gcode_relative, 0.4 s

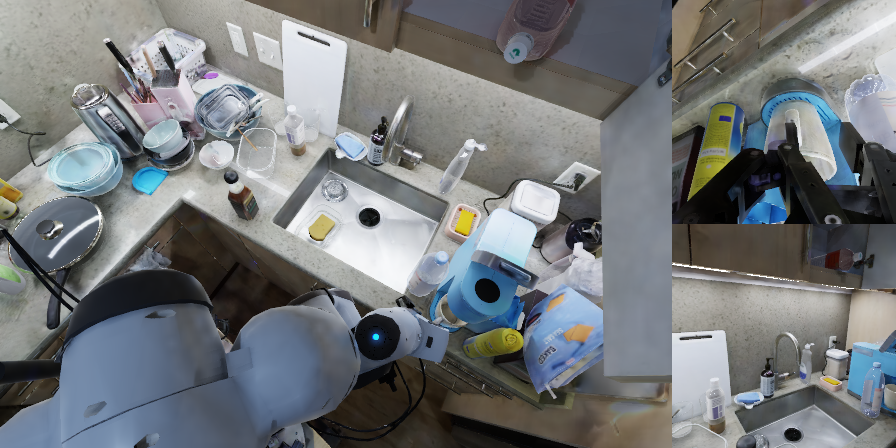R 494 -246 153, 45 -22 -87, 45 89 1, 37. Camera 247 -162 971, 35 29 -89, 64 -77 1

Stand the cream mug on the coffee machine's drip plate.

G91 G1 X0.8 Y-0.2 Z-0.6 A0.0 B0.0 C0.0 S36.9
